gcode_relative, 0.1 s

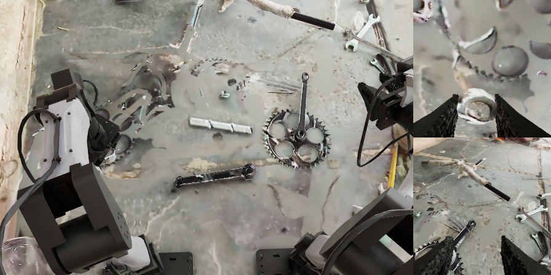R 340 -313 211, 85 37 -38, 39 -92 -1, 50. L 258 265 75, -1 -1 -100, 84 -55 -1, 38. Camera -12 27 865, 35 0 -94, -3 -100 -2

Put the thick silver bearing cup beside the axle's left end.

T1 G91 G1 X0.0 Y0.0 Z0.0 A0.0 B0.0 C0.0 S50.4
T2 G91 G1 X20.1 Y-22.4 Z-1.5 A-0.1 B-0.2 C0.5 S0.0
